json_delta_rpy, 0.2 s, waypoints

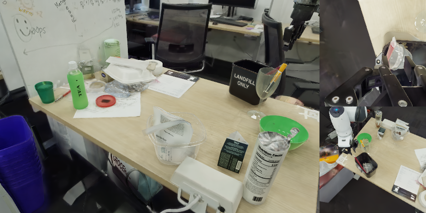R 589 -463 270, 6 -2 -100, 3 100 -1, 30. Camera 255 512 522, 64 -55 -53, -64 -77 2

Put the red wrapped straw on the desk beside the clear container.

{"arm": {"position": {"x": 0.0, "y": 5.5, "z": -1.5}, "rotation": {"roll": 0.5, "pitch": -0.3, "yaw": 1.6}}}
